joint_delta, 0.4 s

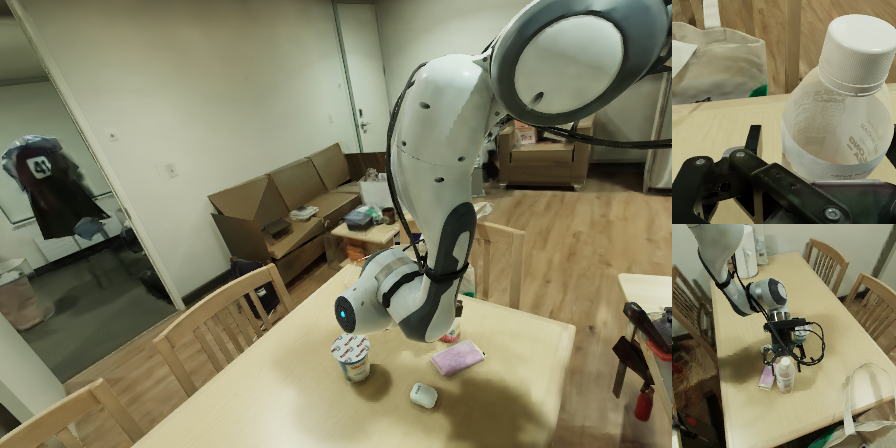R joints 5 54 -5 -103 -55 111 -24, 488 -191 124, -33 -82 -48, -93 36 2, 88. Camera 329 437 659, 52 -76 -40, -85 -47 -22

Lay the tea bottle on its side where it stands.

R492492501484499523514500
